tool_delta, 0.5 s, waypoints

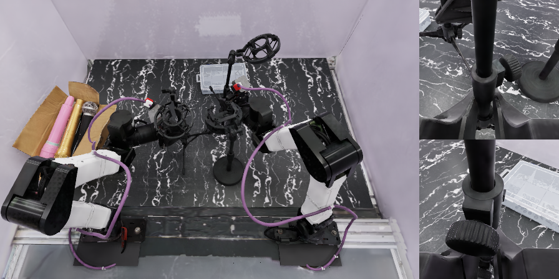R 36 703 563, -60 6 80, 80 0 60, 13. L -97 686 423, 93 10 36, 36 -3 -93, 17. Camera 834, -1 87 49, 100 2 0

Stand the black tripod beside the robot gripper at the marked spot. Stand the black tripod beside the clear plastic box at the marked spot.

R498567471481496502487 L506413502533502498483
